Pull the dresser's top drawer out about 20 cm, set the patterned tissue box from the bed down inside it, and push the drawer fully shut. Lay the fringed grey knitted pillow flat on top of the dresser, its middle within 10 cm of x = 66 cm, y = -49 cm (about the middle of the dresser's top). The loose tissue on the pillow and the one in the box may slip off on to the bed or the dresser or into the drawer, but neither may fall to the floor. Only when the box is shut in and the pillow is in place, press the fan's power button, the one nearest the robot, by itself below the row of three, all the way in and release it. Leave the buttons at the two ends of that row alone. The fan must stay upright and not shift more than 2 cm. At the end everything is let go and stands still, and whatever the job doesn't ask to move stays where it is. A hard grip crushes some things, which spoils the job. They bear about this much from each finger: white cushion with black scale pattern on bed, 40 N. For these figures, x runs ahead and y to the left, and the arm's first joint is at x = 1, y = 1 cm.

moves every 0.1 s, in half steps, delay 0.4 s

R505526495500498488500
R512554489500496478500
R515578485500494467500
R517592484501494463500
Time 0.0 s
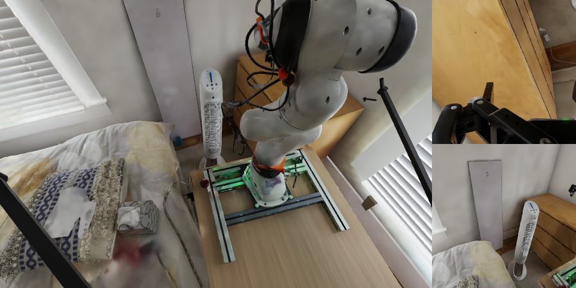C555 R573641462522595523402521506089e546543334

R517594484501494463500
R520592486501494463500
R520590488501494463500
R518590488501494465500
R517592491501492465500
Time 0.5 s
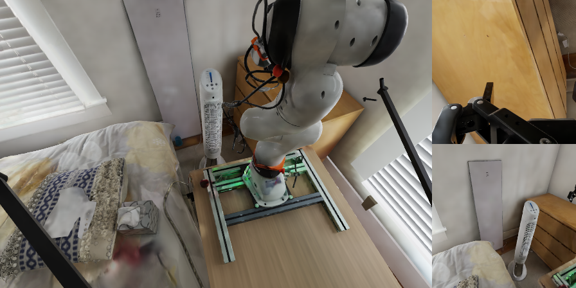C555 R575651459537590524407537502089e543542338

R515594491502492467500
R515594493502494467500
R517592493501496465500
R518592497501496463500
R516592501501494463500
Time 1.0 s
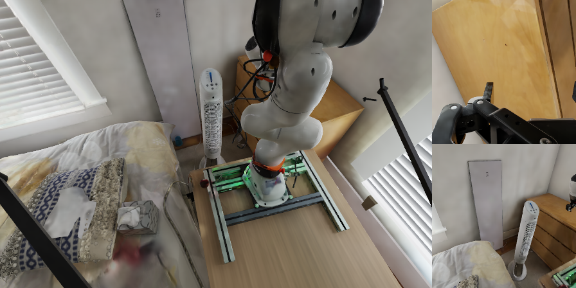C555 R579668455558577526420560498089e540542351

R515594505501494465500
R512598508501494465500
R509600506501492463500
R507604507501492463500
R505598507502492459500
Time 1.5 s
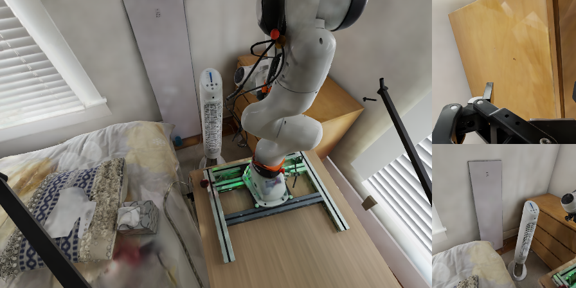C555 R583683450574561529437578494089e544544371

R505590507501492455500
R507590507500492459500
R511592506501494465500
R518598509502496477500
R524600510501498485500
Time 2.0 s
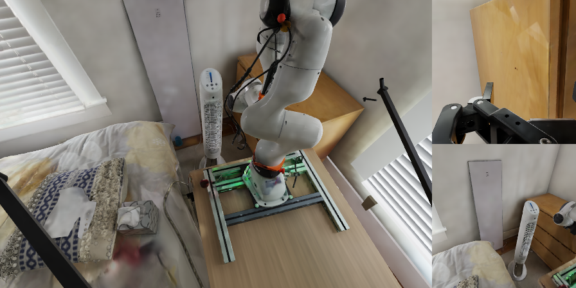C555 R586698447585541533460591492089e551556398

R529600513502500491500
R531598514503500495500
R530590517
R528580517
R522568518
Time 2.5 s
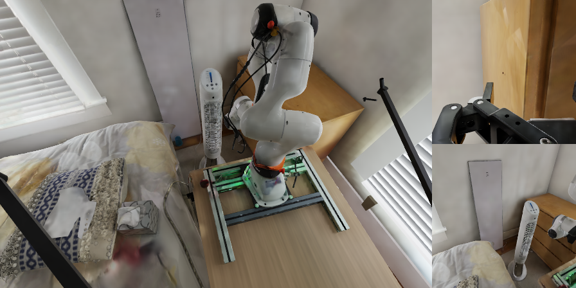C555 R588714446589527536475596490089e550578420

R513546516
R511536516503498495500
R509530515503498495500
R509526515
R511524514
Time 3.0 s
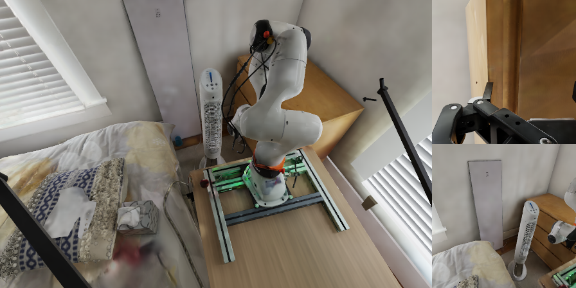C555 R593728447590527535476596489089e552592427

R511524512
R511522512
R509522513
R509520513
R506516511
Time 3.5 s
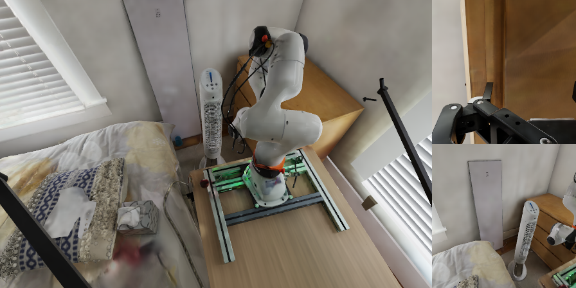C555 R594733448590526535476597489089e553598429

R504510509
R502506510
R502502510
R502502510
R502502508
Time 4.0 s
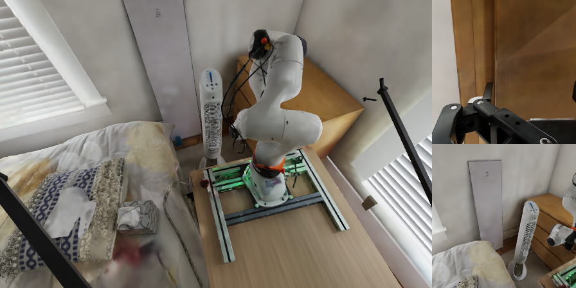C555 R595737449590526535476597489089e553601430

R501502506
R501502504
hold
hold
hold
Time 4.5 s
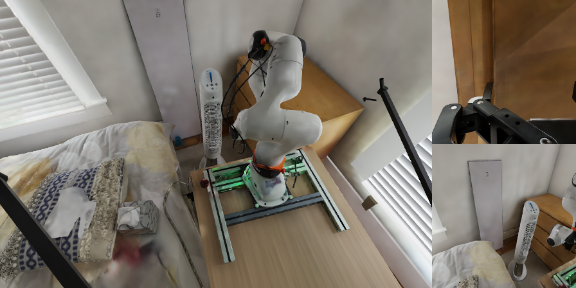C555 R596737449590525536477597490089e553602430

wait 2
R511498504
R524500510
R533500512
R535502512
R526506507
R521512504497502505500
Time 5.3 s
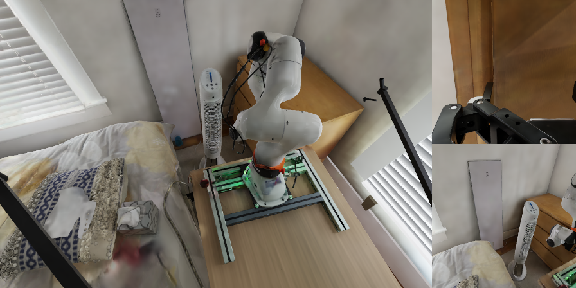C555 R596737450590524537478597491089e552603431

R519516502497504507500
R521516504497504507500
R523516504497504505500
R519520502497504505500
R516522501497504505500
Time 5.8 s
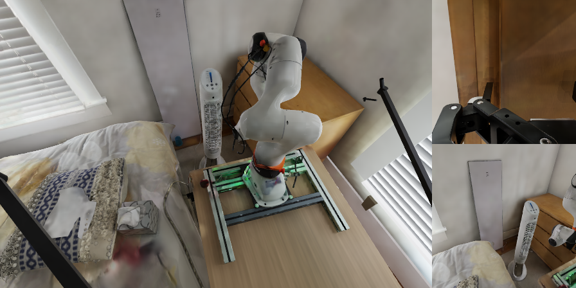C555 R601737452590522538480598492089e553603431

R510524498497504505500
R506522497497504505500
R503518495497504505500
R503514495497504505500
R504512497497504505500
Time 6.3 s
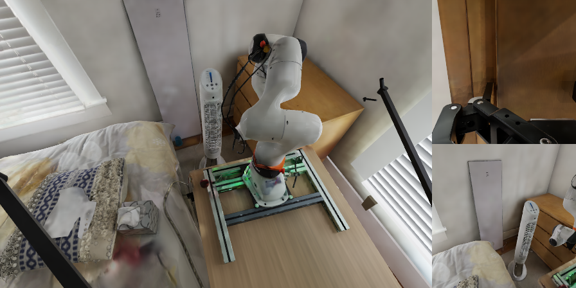C555 R603738453590522538480598492089e554604431

R504512497497504505500
R504512497497504505500
R503512495497502505500
R503512495497502505500
R503512495497502505500
R503512495497502505500
R503512495497502505500
R503512495497502505500
R503512495497502505500
R490512492497502505500
R477512486497502505500
R468512484497502505500
R461512479497502505500
R455512476497504505500
R448512474497502505500
R441512471497502505500
R439512469
R435512468
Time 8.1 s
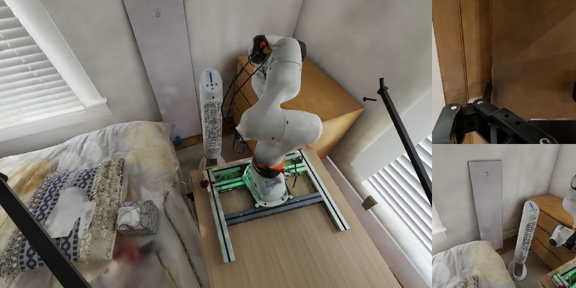C555 R603739453590522537480598492089e554605431

R433512468
R428512467
R426512466
R424512464
R422512464
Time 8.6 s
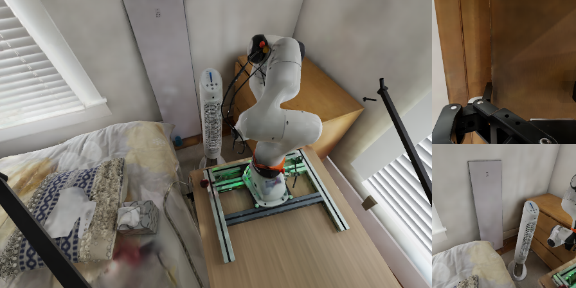C555 R598739451590522536479597492089e552605431

R417512463
R415512462
R413512460
R411512460
R408512459
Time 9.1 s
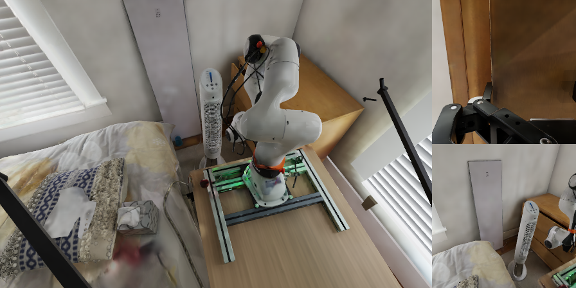C555 R590739448590523536479597492089e548606432

R406512457
R402512458
R400512456
R400512456
R400512456
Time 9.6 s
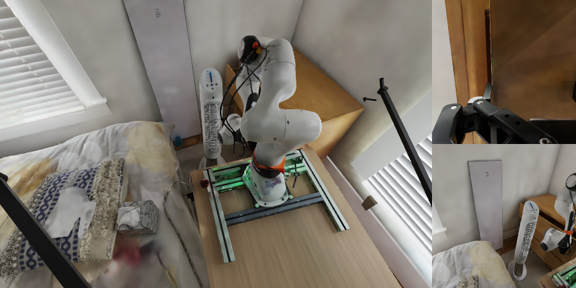C555 R579739444590523536478597492089e542607432

R400512456
R402512458
R422512466
R444512474
R464512483
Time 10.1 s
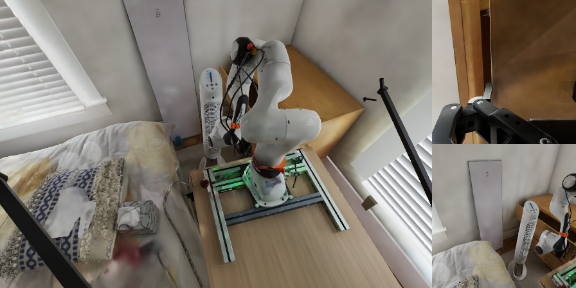C555 R565739438590524536478597491089e535609431

R477512488
R484468491
R486426492
R480382490498502500486
R479344486498502498486
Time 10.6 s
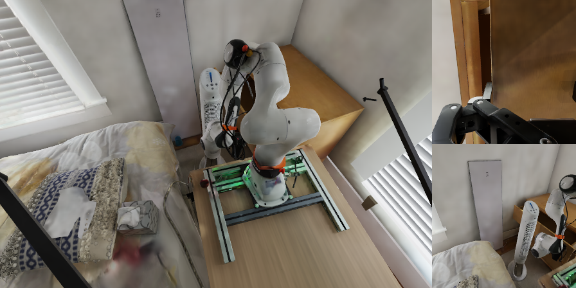C555 R556739434590524537478597491089e529610431

R478322484497500496473
R489354484497498496482
R490354482497498494485
R489354476497498494477
R484342472497500494485
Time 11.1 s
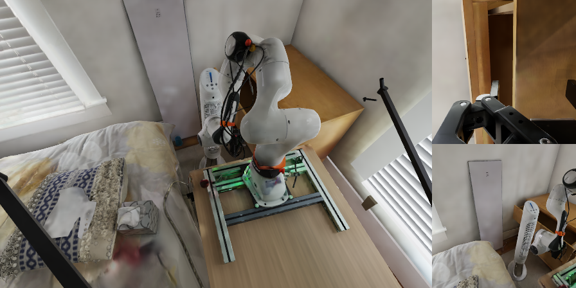C555 R552729434590526536476597492076e530602429

R492372479497500496486
R503408485
R513444485
R517468482495500495500
R515478481495502495500
